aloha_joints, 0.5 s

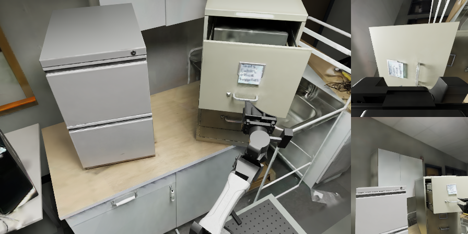R joints -66 56 77 -4 -26 97, 216 -206 547, 75 -60 26, 19 -18 -97, 45. Camera -285 338 1163, 64 -33 -69, -47 -88 -1
[-1.155, 0.975, 1.339, -0.067, -0.461, 1.685, 0.61]

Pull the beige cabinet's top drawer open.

[-1.187, 0.944, 1.306, -0.137, -0.504, 1.691, 0.61]
